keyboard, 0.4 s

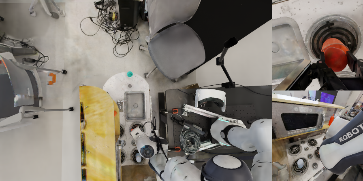R 11 1006 -261, -12 99 3, -17 1 -99, 44. Camera 1078, 0 100 6, 100 0 0

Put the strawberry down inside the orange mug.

> x40
